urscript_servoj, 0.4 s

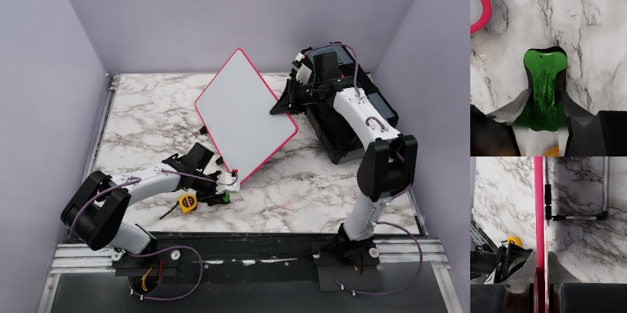R joints 12 102 91 -38 -41 20, 397 -101 219, 35 74 -57, 28 -66 -70, 5. L joints -38 81 37 -20 29 48, 185 90 31, 0 -62 -79, -100 5 -3, 23. Camera -202 35 946, 51 -1 -86, -1 -100 0
servoj([0.2028, 1.7761, 1.5866, -0.6644, -0.7165, 0.3489]) # right
rq_move(242) # right
servoj([-0.6656, 1.4095, 0.6531, -0.3552, 0.5139, 0.8437]) # left
rq_move(192) # left

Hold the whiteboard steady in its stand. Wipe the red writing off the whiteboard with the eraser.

rq_move(255) # right
servoj([-0.6745, 1.4171, 0.6488, -0.3858, 0.5275, 0.8573]) # left
rq_move(210) # left
